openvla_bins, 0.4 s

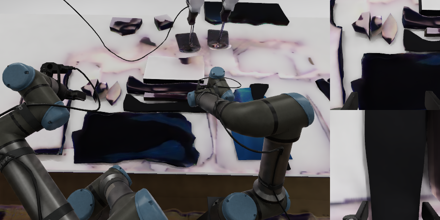R 271 -17 1288, 0 55 84, 8 -83 55, 73. L -381 -47 842, 3 12 99, 100 1 -4, 88. Camera 1083, 0 -55 -83

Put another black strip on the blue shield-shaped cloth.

128 130 130 126 128 128 99 128 128 128 128 128 128 255
